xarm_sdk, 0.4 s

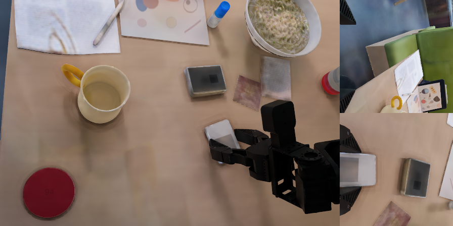R 301 -154 17, 45 16 -88, 32 -95 -1, 63. L 264 454 138, 76 -30 -57, -36 -93 2, 108. Camera 147 199 706, 29 -30 -91, -8 -95 29
right.set_servo_cartesian([300.6, -153.8, 16.9, -179.6, -28.7, 18.7])
right.set_gripper_position(500)
left.set_servo_cartesian([264.2, 454.1, 138.2, 177.9, -55.4, -19.2])
left.set_gripper_position(850)

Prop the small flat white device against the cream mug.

right.set_servo_cartesian([303.4, -117.1, 64.0, -183.5, -33.5, 34.1])
right.set_gripper_position(419)
